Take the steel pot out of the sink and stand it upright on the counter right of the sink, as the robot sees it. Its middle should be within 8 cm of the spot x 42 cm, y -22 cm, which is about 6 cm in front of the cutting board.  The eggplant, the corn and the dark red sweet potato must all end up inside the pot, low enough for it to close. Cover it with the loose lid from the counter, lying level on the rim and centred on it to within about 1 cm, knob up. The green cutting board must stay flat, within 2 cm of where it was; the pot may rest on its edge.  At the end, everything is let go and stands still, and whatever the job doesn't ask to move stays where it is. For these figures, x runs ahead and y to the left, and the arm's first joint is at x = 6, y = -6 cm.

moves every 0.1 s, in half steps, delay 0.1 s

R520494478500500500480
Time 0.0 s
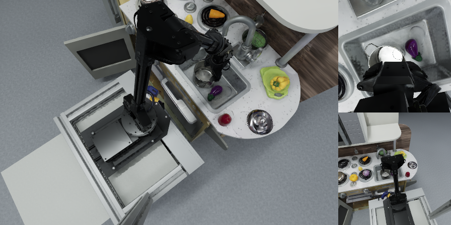C574 R535647334497600505474494596050

R541488455498502499480
R551490442496504500490
R558488436
R556488435
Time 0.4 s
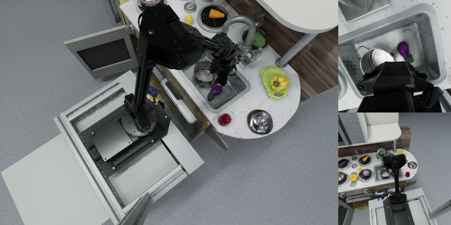C574 R541645327495600504472495596031

R554488436498506499500
R554488436496506500500
R554490436
R555490434496504500500
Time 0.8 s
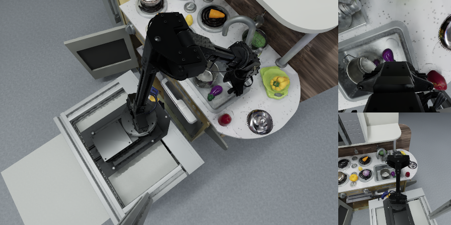C574 R551641317496600502472496596031

R553490433496504500500
R550492435
R551492433496504500500
R552498431496504500500
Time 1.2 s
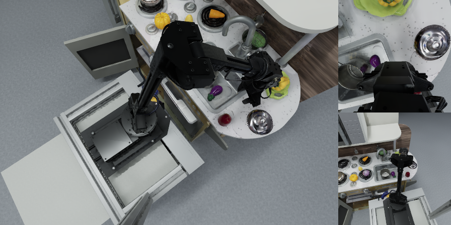C574 R561638306495600500472499596031

R549502438
R531506453
R526510459497504501500
R524512460
